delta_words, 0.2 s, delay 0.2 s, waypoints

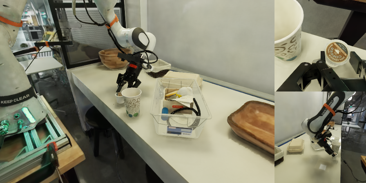R -96 342 662, -48 70 -53, -79 -7 61, 49. Camera 410, -2 46 89, 100 5 0

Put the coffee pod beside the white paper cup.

R right 11 down 14 near 1 tipnear 2 tipright 3 close 12
